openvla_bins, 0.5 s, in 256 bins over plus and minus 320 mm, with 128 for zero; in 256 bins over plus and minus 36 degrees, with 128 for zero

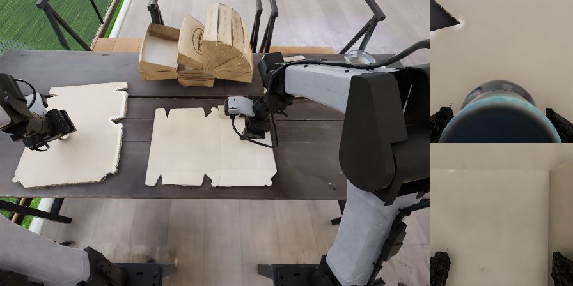R 90 -52 638, -39 38 84, 1 -91 41, 78. L -461 -30 600, -25 9 96, 84 -48 27, 70. Camera 552, 0 -49 -87

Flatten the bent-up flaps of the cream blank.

128 119 121 115 130 129 219 135 125 101 130 127 129 215
